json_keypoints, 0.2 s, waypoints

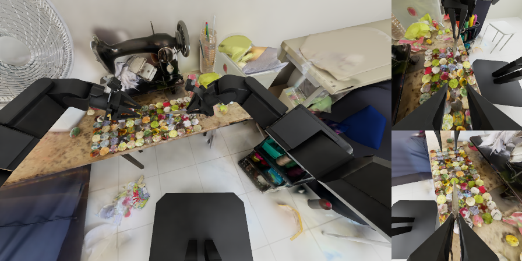R 541 49 94, 2 75 -66, 100 0 2, 12. L 519 238 119, 8 -79 -61, -99 -10 0, 36. Base. Camera 217 24 500, 50 0 -87, 0 -100 0
{"right": {"points": [539.2, -40.6, 173.6, 524.9, 49.5, 93.9, 557.3, 49.5, 94.7]}, "left": {"points": [509.4, 332.5, 192.2, 491.2, 234.6, 119.5, 547.2, 240.4, 119.5]}, "base": [0.0, 0.0, 0.000]}

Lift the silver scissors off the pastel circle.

{"right": {"points": [544.6, -12.6, 177.3, 527.3, 76.6, 98.2, 547.2, 78.4, 98.4]}, "left": {"points": [510.2, 331.8, 191.5, 491.2, 233.6, 119.4, 547.3, 239.2, 119.0]}, "base": [0.0, 0.0, -0.001]}
